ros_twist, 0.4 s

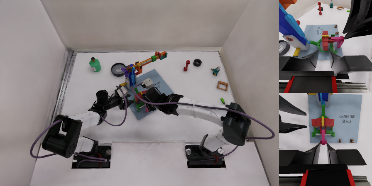R 243 -9 119, 59 35 -73, 52 -86 1, 23. L 283 98 108, 50 -84 -23, -86 -51 -1, 41. Camera -169 41 950, 50 1 -87, -1 -100 -1

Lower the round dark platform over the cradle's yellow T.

right_twist: {linear: {x: 0.000, y: 0.000, z: -0.002}, angular: {x: -0.02, y: 0.00, z: 0.00}}
right_gripper: {position: 0.023}
left_twist: {linear: {x: 0.001, y: 0.000, z: -0.002}, angular: {x: 0.01, y: 0.01, z: 0.01}}
left_gripper: {position: 0.042}
